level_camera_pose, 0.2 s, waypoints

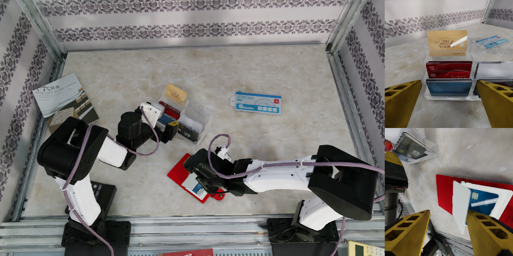R -22 888 335, -49 78 39, 61 63 -49, 60. L -134 878 537, 50 38 77, 83 2 -55, 92. Camera 942, -3 87 49, 100 4 0
R494722334451578539561563451060 L466720384550538577583502445092

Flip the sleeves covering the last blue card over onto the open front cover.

R491718337452580537563561451060 L467719384550538578583503445093
